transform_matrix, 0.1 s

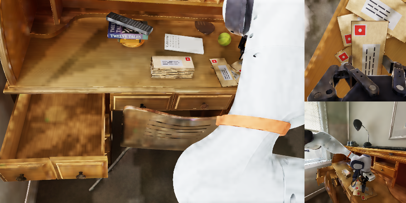R 553 -482 37, 1 3 -100, 94 35 2, 69. Camera -70 233 713, 58 -29 -76, -32 -94 11
matrix: -0.348 0.938 0.008 0.553 0.937 0.347 0.028 -0.482 0.024 0.017 -1.000 0.037; gripper: 0.069

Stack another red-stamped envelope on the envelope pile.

matrix: -0.348 0.938 -0.001 0.552 0.938 0.348 0.013 -0.472 0.013 0.003 -1.000 0.066; gripper: 0.040
